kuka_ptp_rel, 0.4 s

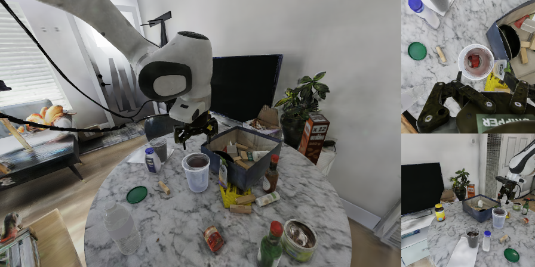R joints -3 9 -4 -130 26 145 96, 562 -33 228, 15 21 -97, 83 -55 0, 88. Camera 227 -353 524, 66 58 -47, 63 -77 -7

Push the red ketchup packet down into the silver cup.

END
